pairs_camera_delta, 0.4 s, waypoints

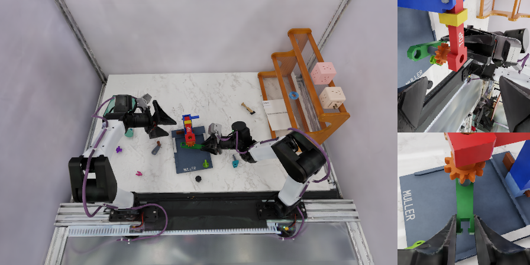R 20 62 978, -96 1 29, 13 -87 47, 20. L -123 -21 895, 84 -4 54, 46 -48 -75, 86. Camera 953, -1 -50 -87

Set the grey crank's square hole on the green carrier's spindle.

R: position x=+1 y=-4 z=-9 rotation rx=-0.8 ry=+0.9 rz=+0.1 grip=-20 | L: grip=+1
